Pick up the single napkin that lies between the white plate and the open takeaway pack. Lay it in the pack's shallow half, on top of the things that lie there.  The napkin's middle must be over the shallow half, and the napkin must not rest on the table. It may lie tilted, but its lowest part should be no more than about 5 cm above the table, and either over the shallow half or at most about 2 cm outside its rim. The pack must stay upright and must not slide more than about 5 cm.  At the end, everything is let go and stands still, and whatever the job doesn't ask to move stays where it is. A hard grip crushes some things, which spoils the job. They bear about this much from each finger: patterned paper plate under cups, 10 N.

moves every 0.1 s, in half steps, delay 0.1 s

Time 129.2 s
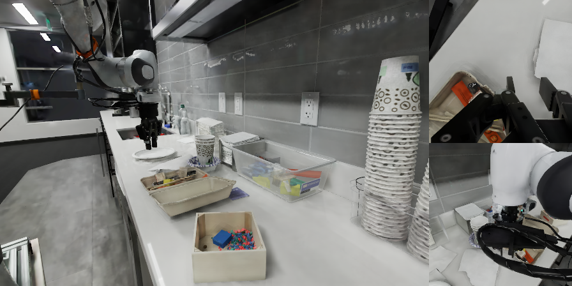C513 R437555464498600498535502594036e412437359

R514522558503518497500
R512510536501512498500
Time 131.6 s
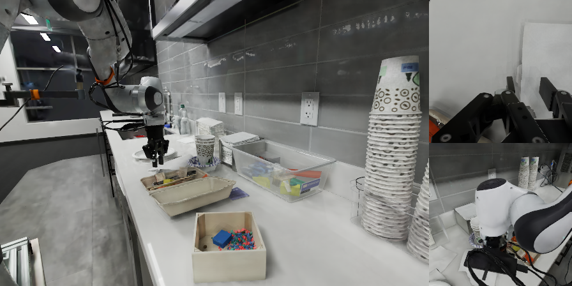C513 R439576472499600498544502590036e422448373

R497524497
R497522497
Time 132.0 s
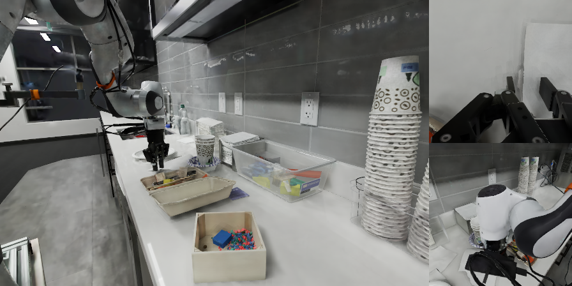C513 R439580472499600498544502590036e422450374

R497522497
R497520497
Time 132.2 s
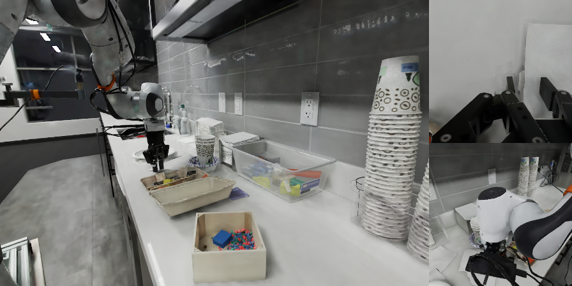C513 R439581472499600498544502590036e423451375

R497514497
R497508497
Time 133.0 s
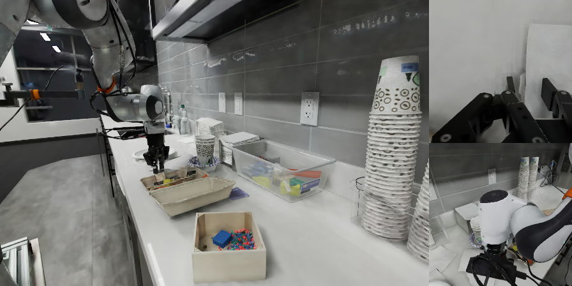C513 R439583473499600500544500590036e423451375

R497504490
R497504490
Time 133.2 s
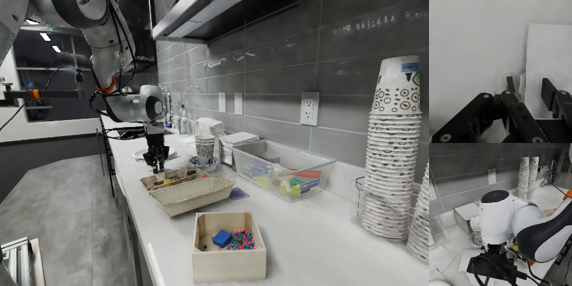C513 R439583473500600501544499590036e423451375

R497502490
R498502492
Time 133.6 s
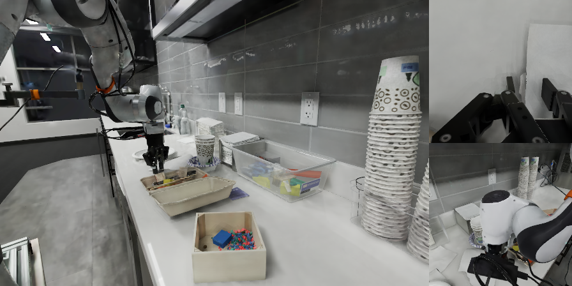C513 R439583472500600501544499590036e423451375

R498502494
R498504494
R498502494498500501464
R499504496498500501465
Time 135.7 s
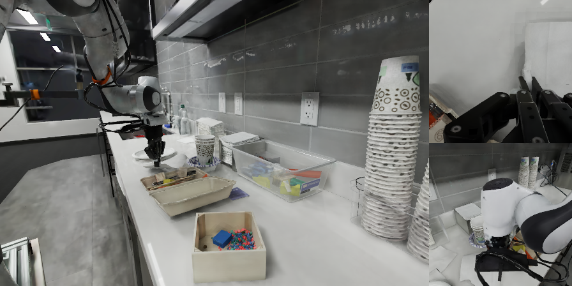C513 R439573469501600499522500598009e421446370

R500398477501450504492
R500400477501448504492
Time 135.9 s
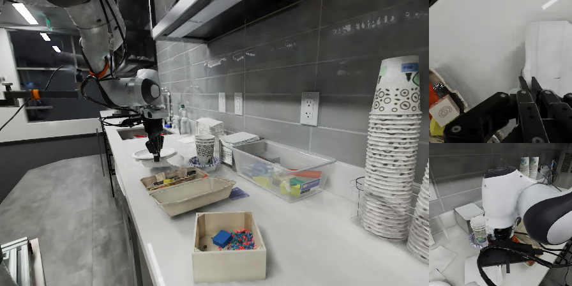C513 R440567468501600499510501599009e419443366

R500398477501448504492
R500420484501462504492
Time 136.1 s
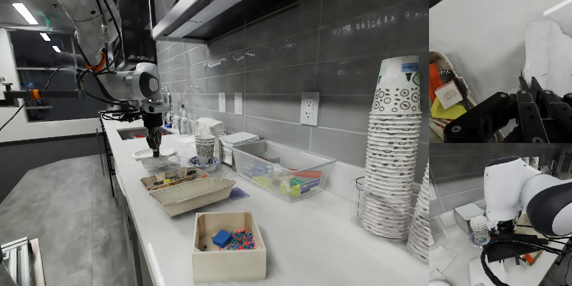C513 R440564467501600499501501600009e418441364

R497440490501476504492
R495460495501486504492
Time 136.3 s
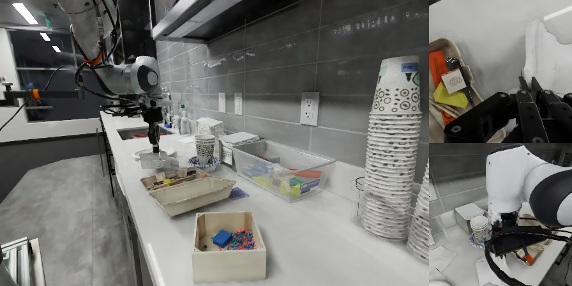C513 R440558465501600499489501599009e416439361

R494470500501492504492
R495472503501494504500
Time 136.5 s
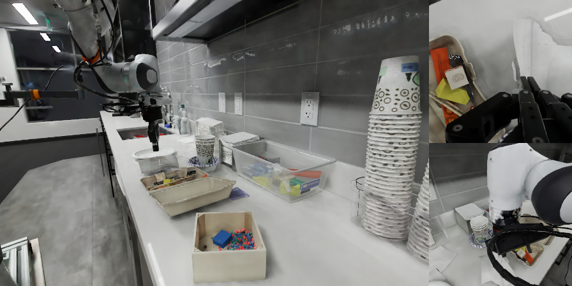C513 R440557464501600499487501599003e415438360

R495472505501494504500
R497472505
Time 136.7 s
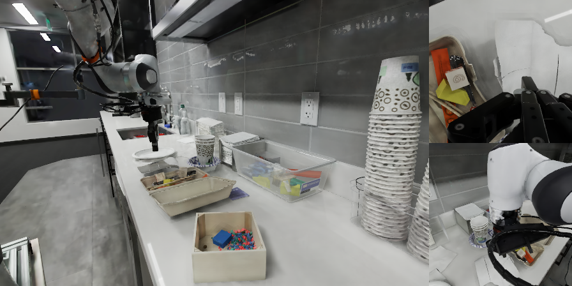C513 R440557464501600499486501599000e415438360

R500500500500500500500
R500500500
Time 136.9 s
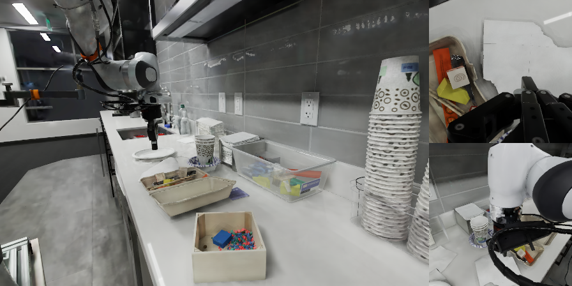C513 R440555464500600499485501599000e414438359

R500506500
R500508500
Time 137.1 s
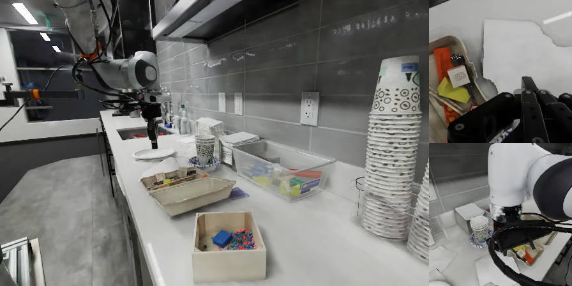C513 R440554464500600499485501599000e414437359

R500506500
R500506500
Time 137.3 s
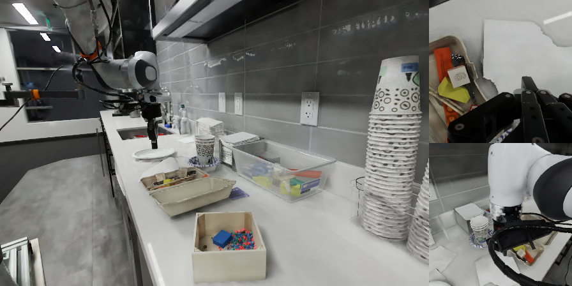C513 R440554464500600499485501599000e414437359

R500506500
R494532485487500499528
R489556468477502498528
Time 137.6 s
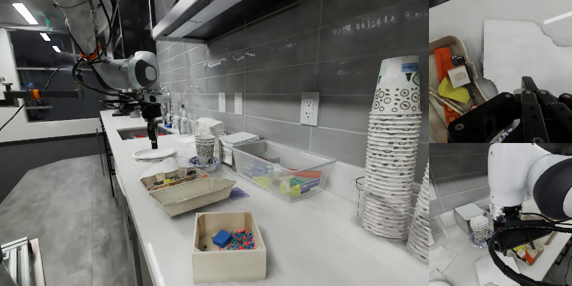C513 R440554464500600499485501599000e414437359

R487566466474502497525
R489580468471502493516
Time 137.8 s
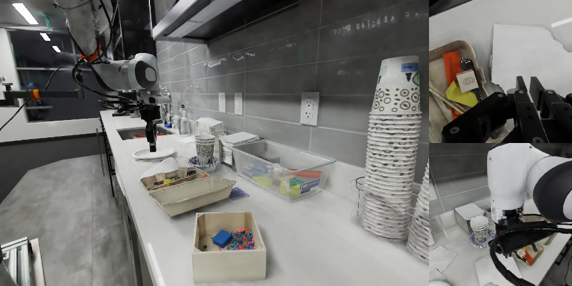C513 R438557460500600493485507599018e415438360

R491588467467504492506
R495580474469504492500
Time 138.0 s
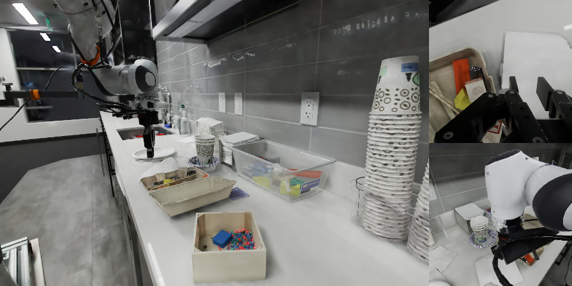C513 R436562456500599485485515598029e416439362

R499576482473504493500
R504570491480504493500
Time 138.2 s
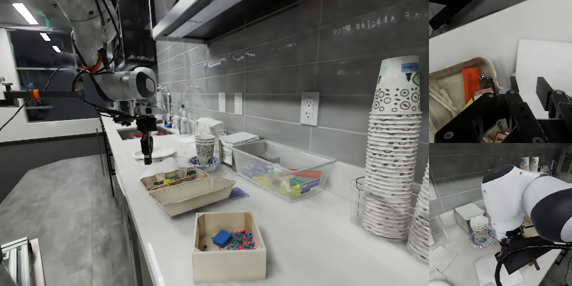C513 R435568452501597477485523596029e417442365

R507560496485502491500
R511554501490502492500
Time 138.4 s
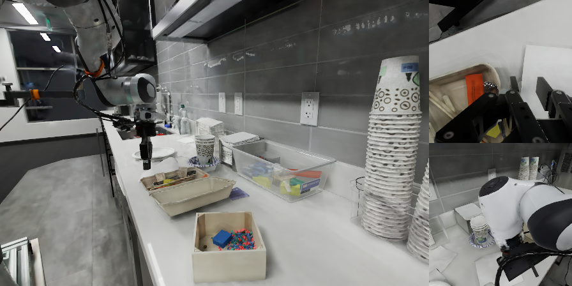C513 R434572450501596472485528595028e419444367

R511548503494502493500
R514542507496502493500
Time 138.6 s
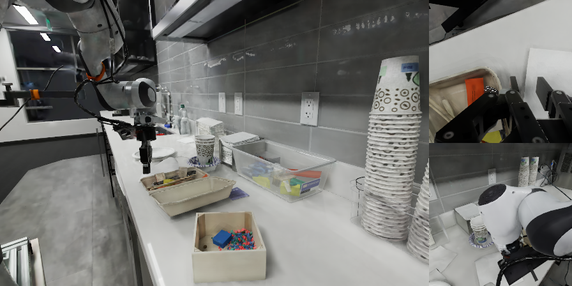C513 R434575449501595470485530594028e420445369

R513532511498502494500
R514530513500502494500
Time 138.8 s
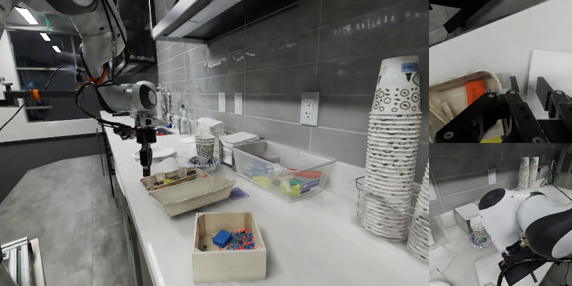C513 R434577448501595469486531594028e421446370

R512530513502502493500
R512534513502500493500
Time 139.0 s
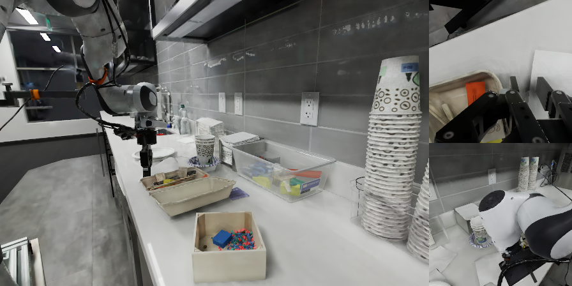C513 R434578447501595468486532594028e421446370

R510538514502500493500
R509540512502500493500
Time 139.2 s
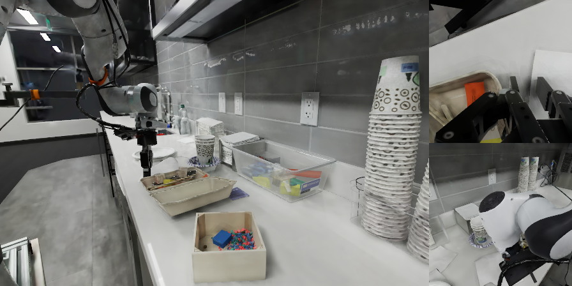C513 R435579447501595468486532594028e421447370

R509536512502502493500
R509530512504502493500
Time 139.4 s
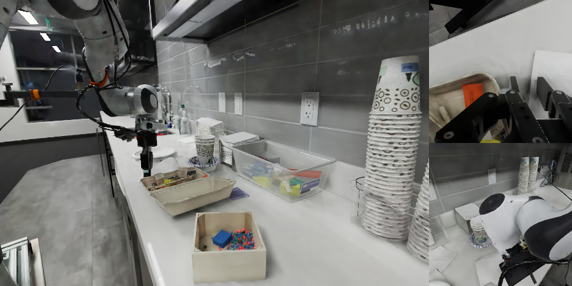C513 R435580447501595467486532594028e422447371

R510524514504500493500
R510524514504500493500
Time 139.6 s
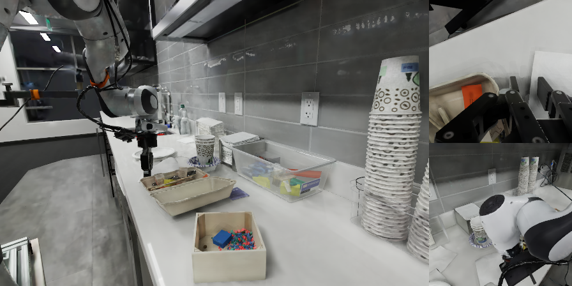C513 R435581447500595467486532594028e422447371

R510524514504500493500
R510524514504500493500
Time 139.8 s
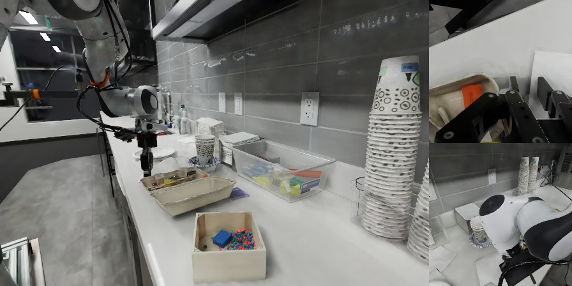C513 R435581447501595468486532594028e422447371

R507524512502500493500
R507524511503500495500
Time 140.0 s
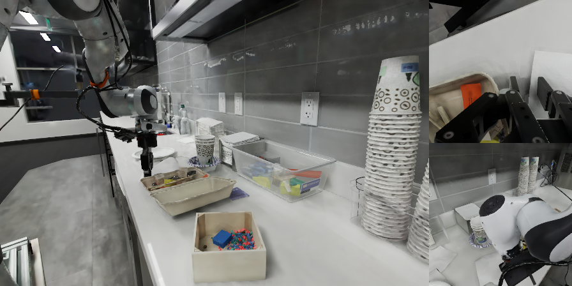C513 R435581447502595468486532594028e422447371

R507522511
R507522511
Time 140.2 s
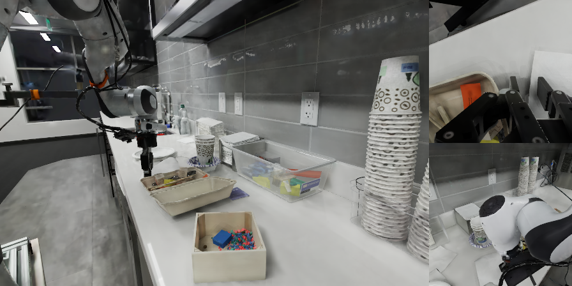C513 R435581447502595468486532594028e422447371

R507522511
R507522511
R507522511
R507522511
R507522511
R507522511
R507520511503502497472
R507516511503502497472
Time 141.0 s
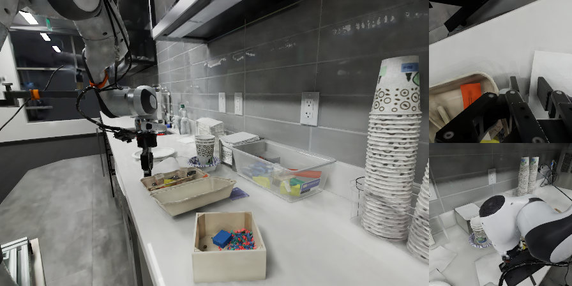C513 R435581447502595468486532594027e422448372

R506516509503502495475
R503514505501500496485
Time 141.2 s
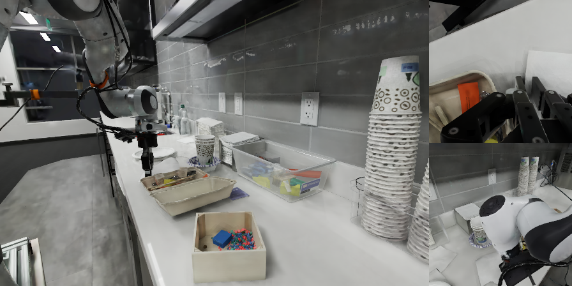C513 R436581448502595469487531594012e422448372

R501512504501500498492
R501512504499500498492
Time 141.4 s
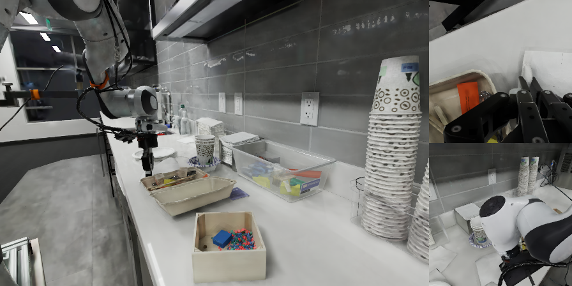C513 R436582448503595469487531594009e422448372

R501512504499500498492
R501512504
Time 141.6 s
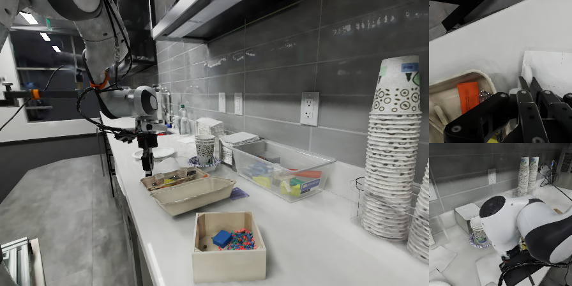C513 R436582448503595469487531594009e421448372

R501510504
R501510504
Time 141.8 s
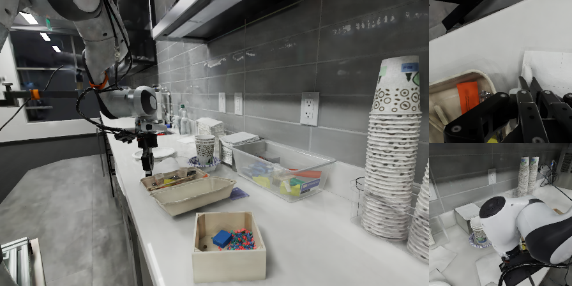C513 R436582448504595469487531594009e421448372

R501510504
R501510504
R501510504
R501510504
R501510504
R501486510502492501492
R499464519504486501492
R502438522507478502492
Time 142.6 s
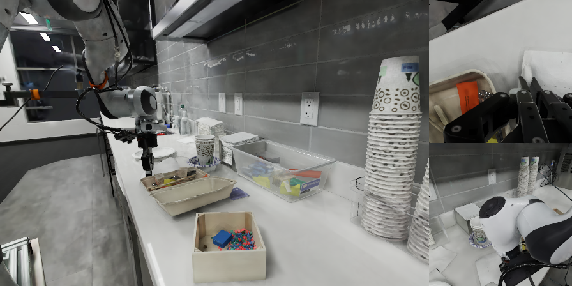C513 R436582448504595469487531594009e421448372

R504414522507474502492
R512388513509466502492
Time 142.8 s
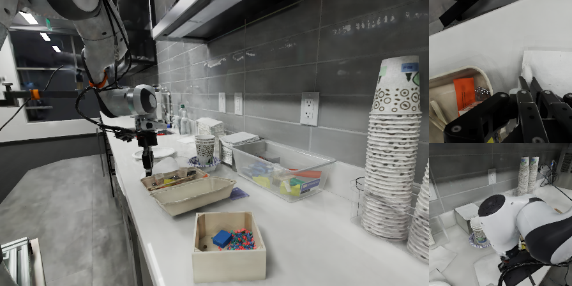C513 R436579450505596471482529594009e420447371

R515372502507462504492
R516366490507460504492
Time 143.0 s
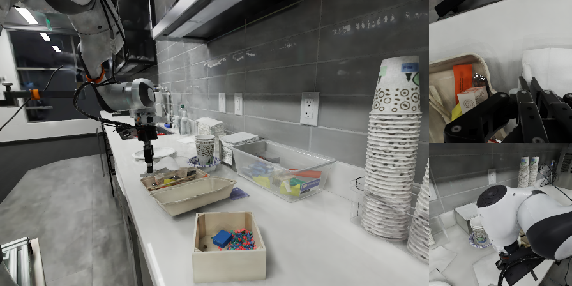C513 R437573453508596475475527593009e419445369

R516364481506460507492
R507400473502470506492
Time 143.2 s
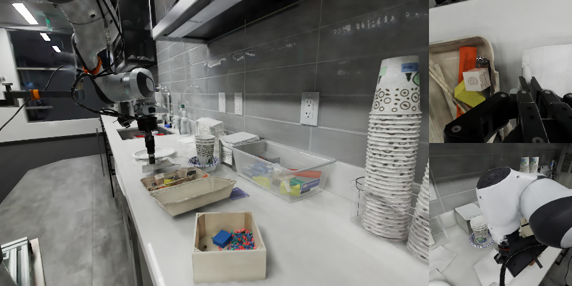C513 R439564455510597478466524591009e416441365

R499436471499482504492
R490468472497490505492
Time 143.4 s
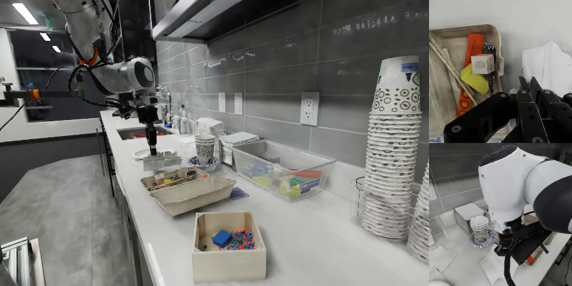C513 R441557455511597481460522589009e414439362

R485486475495494505492
R486490479495496505492
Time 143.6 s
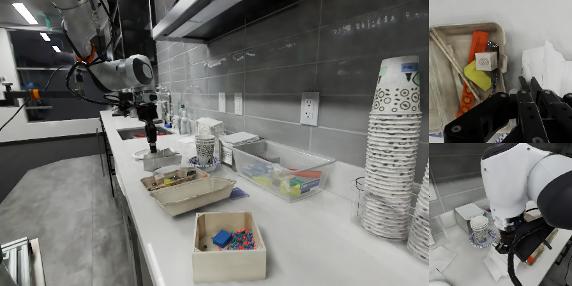C513 R441556454512597481459522588009e413438360

R489486480497496505492
R492484484
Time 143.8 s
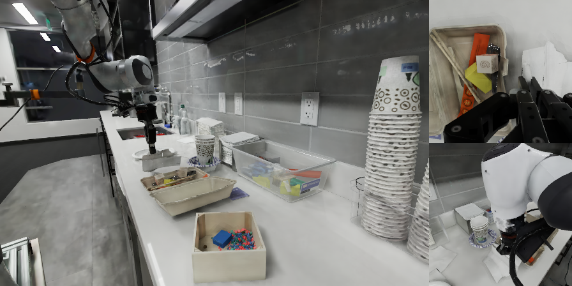C513 R440556453511597480458523588009e412438360

R494486487
R498490492
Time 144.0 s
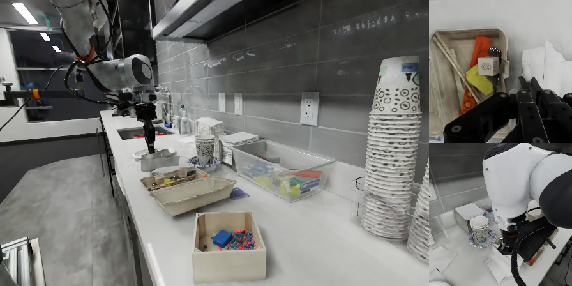C513 R440556452510597480457523587009e412437360

R499496496
hold
